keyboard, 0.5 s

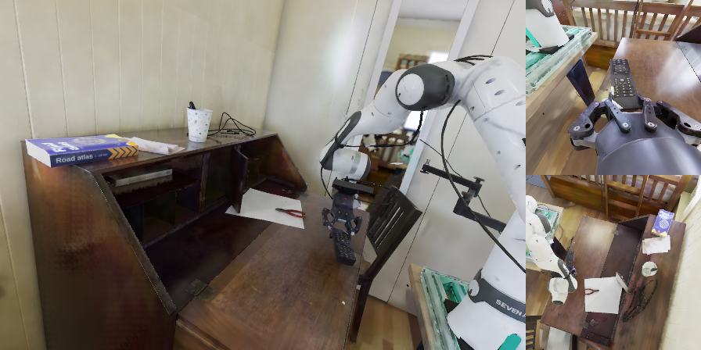R 338 431 746, -17 55 -82, -98 -1 19, 55. Camera 461, 5 32 95, 99 -17 0

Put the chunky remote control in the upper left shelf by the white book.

> a59 r23 s20 e10 x40
